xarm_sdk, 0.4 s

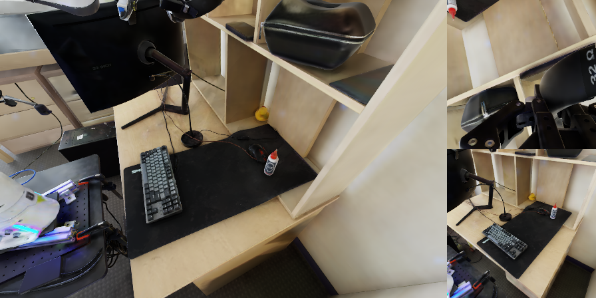R 713 89 564, 79 -28 -55, 50 81 30, 18. Camera 483 -543 672, 32 60 -74, 88 -47 0
arm.set_servo_cartesian([713.3, 88.6, 563.8, 151.6, 51.0, 125.8])
arm.set_gripper_position(174)

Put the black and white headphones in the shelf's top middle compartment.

arm.set_servo_cartesian([837.1, 85.9, 557.7, 152.6, 50.7, 126.1])
arm.set_gripper_position(2)
